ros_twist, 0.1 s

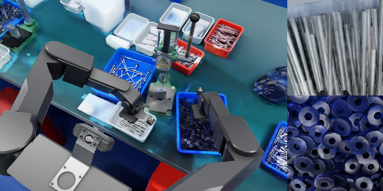R 553 -160 42, 1 0 -100, 62 -79 0, 22. L 397 92 60, 1 -1 -100, -99 11 -1, 14. Camera -81 -236 1137, 47 27 -84, 50 -86 0

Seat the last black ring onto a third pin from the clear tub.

right_twist: {linear: {x: 0.000, y: 0.000, z: 0.000}, angular: {x: 0.00, y: 0.00, z: 0.00}}
right_gripper: {position: 0.022}
left_twist: {linear: {x: 0.004, y: 0.009, z: -0.027}, angular: {x: 0.00, y: 0.00, z: 0.00}}
left_gripper: {position: 0.013}
